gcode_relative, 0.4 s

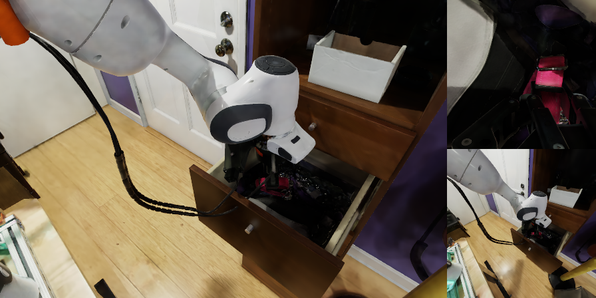R 609 -219 -247, 9 0 -100, 73 68 6, 25. Camera 227 -467 316, 48 53 -70, 72 -70 -4

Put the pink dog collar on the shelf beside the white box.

G91 G1 X0.1 Y-0.6 Z0.7 A0.0 B0.0 C0.0 S0.0
